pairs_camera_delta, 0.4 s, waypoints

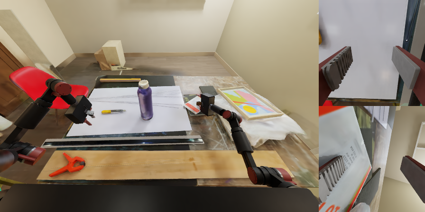R 308 -51 862, -23 -34 91, -11 -92 -38, 69. L -442 92 702, 9 65 76, 3 76 -65, 49. Base. Head 0 47. Camera 659, 0 -68 -73

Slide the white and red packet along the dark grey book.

R: position x=-4 y=+13 z=-13 rotation rx=-1.3 ry=+0.0 rz=-0.3 grip=+1 | L: position x=+10 y=-15 z=+14 rotation rx=-0.9 ry=+1.7 rz=-0.7 grip=+1 | base forward=+0 left=+0 turn_left=+0.0 | head pan=+0.0 tilt=-0.1
